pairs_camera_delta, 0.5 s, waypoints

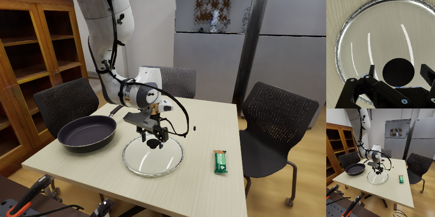R -47 160 771, 0 90 43, -85 -22 47, 87. Camera 552, -1 -89 -46

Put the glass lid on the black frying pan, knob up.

position x=+2 y=+1 z=+5 rotation rx=+1.3 ry=+0.7 rz=-0.3 grip=-40
